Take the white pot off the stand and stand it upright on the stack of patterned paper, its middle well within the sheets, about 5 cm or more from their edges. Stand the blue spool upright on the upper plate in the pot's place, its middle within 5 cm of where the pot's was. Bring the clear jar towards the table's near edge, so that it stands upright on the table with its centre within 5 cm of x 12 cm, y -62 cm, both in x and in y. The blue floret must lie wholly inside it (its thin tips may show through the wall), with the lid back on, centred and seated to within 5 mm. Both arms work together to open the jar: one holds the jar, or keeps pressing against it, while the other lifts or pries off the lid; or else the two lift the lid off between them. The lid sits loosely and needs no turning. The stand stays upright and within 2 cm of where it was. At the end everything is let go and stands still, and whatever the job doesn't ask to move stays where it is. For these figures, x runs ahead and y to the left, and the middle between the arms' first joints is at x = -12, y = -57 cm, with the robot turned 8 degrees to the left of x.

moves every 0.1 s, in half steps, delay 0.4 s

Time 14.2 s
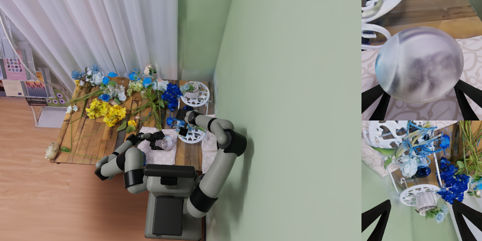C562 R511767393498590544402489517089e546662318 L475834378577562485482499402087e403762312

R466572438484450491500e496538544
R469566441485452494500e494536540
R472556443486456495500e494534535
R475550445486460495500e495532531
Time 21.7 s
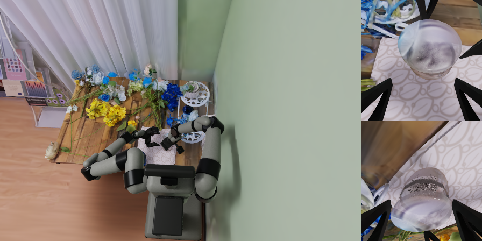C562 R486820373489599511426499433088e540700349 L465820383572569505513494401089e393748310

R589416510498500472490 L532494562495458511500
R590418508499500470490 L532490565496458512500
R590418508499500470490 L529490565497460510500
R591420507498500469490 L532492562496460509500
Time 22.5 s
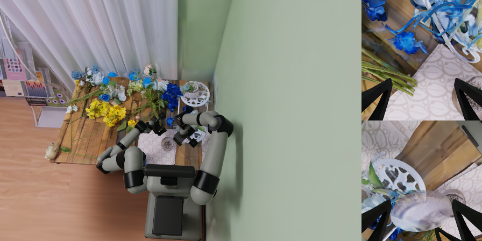C562 R516789372526597504430522431088e542677337 L472819408543583535568496426089e409762322

R511488505 L514490515502494501500
R502498504 L493498503
R502498504 L492500501
R501498506 L492498501
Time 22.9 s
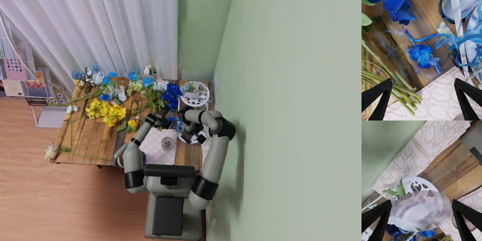C562 R528778371539592503434530431088e542672332 L478818419529586541584498445089e425770329

R503498507 L492498501
R502498504 L494500501
R502498504 L496500502
hold
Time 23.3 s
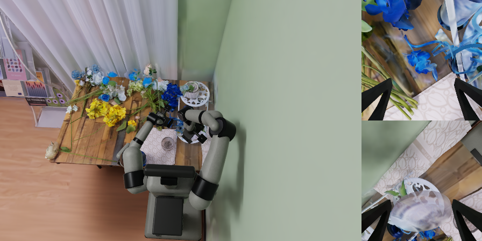C562 R528778371539592503434530431088e542671332 L478818419529587541584498445089e427770330

hold
hold
hold
hold
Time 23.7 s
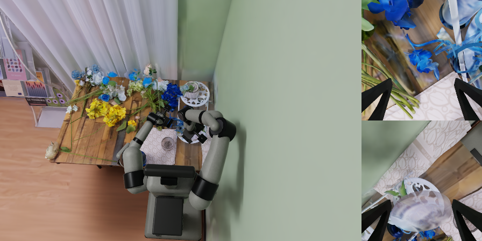C562 R528778372538592503434530431088e542671332 L477818419528587541584499445089e427770330

L503526507501498506475
L505552511502494511475
L517568514501496508486
L527566517499498504500
L519556518
L521536522
L521522522
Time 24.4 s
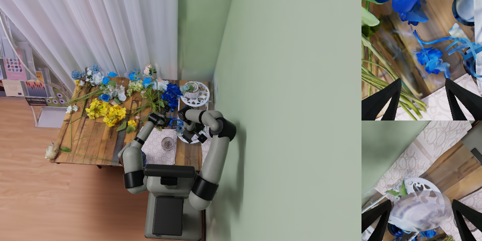C562 R528778372538592503434530431088e542671332 L476826422520588543586506449062e430770332

L521520515
L515514503
L511510495
L509510491
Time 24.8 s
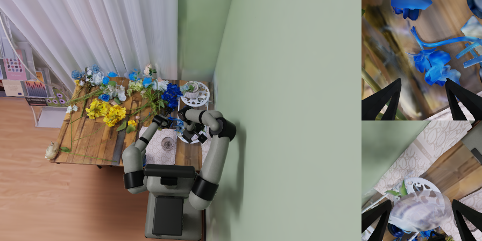C562 R528778372538592503434530431088e542671332 L477836426517588544586508450063e435770334

L509510491
L509510491
L509510491
L507508493
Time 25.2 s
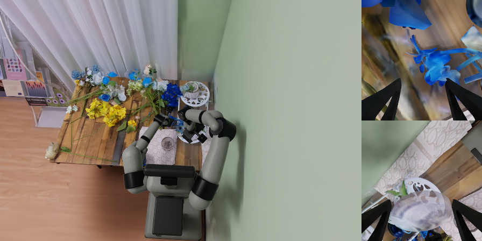C562 R528778372538592503434530431088e542671332 L478836428517588545586508450063e437770336

L506508492
L503508492
L503508492
L499508484498500499475
L493506475498500499475
L485502472498500499486
L482494474
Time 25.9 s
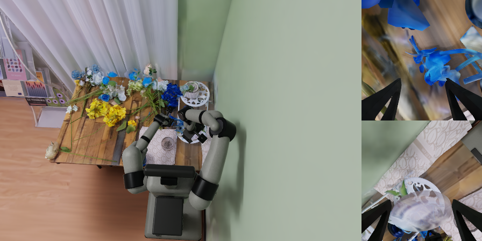C562 R528778372538592503434530431088e542671332 L479836428518588545586508450063e436770335

L491466489
L496446499
L499458504
L494480508
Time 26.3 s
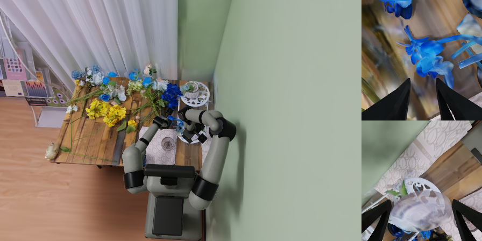C562 R528778372538592503434530431088e542671332 L477837422519588543585506448037e434771333

L490492507
L491492506
L493492507
L493492507
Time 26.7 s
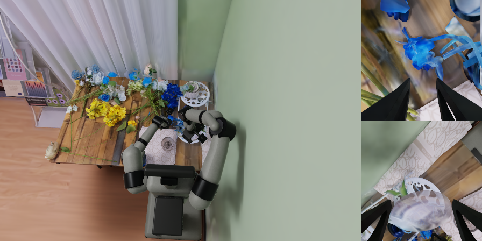C562 R528778372538592503434530431088e542671332 L479831421520588542585506448037e432772331

L496492505
L498494503
L498496503
L500496503
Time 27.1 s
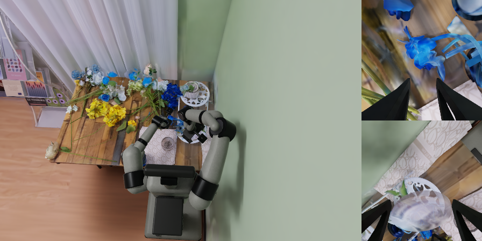C562 R528778372538592503434530431088e542671332 L478831421520588543585506448037e432772331

hold
hold
hold
L510500510501504498540
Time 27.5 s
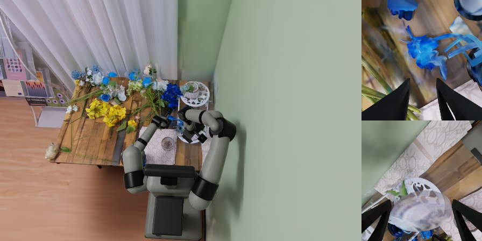C562 R528778372538592503434530431088e542671332 L477831421519588543586506449037e432771331

L516500519502510497540
L521506525504512495529
L527512524504512495510
L520526520501506498500
L522530518
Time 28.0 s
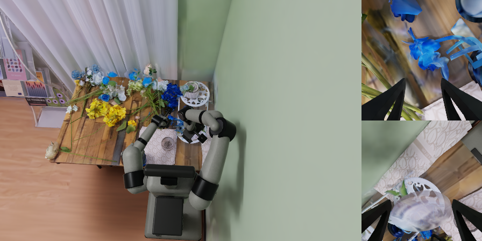C562 R528778372538592503434530431088e542671332 L477830424521588543585506448070e432770333

L519530514
L515528511
L508518503
L505510496
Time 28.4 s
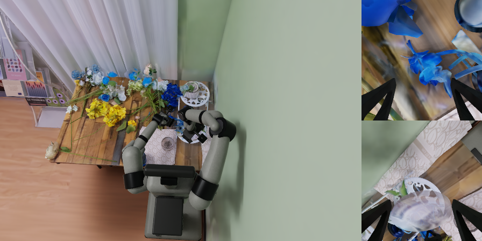C562 R528778372538592503434530431088e542671332 L480834429524587544583505445078e435768336

L504508495
L504508495
L502508494
L502508494
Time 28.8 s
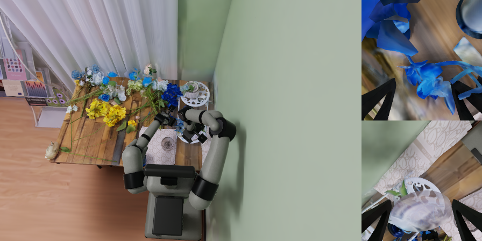C562 R528778372538592503434530431088e542671332 L482836431524586544583505445078e438767338

L504506495
L502504497
L501504498
hold
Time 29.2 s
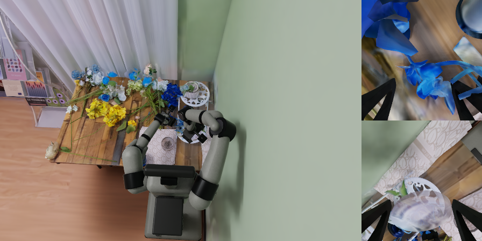C562 R528778372538592503434530431088e542671332 L482836431524586544583505444078e438767338

hold
hold
hold
L501502498500500500460
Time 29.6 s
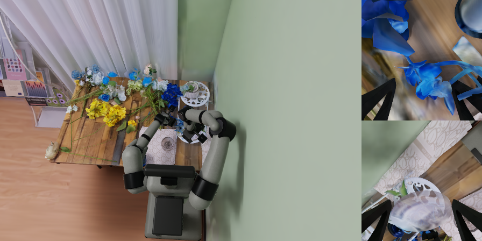C562 R528778372538592503434530431088e542671332 L482837431524586544583505444078e438767338

L501502498500500500460
L500500500500500500460
L500498500500500500478
L500498500500500500484
L500498500500500500484
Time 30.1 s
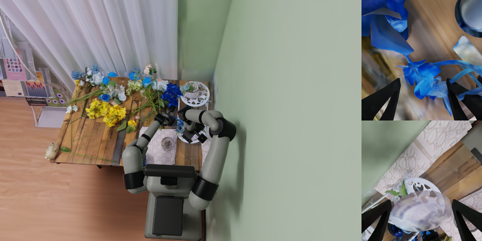C562 R528778372538592503434530431088e542671332 L482837430524587544582505444045e438767338

L500500500500500500484
hold
hold
hold
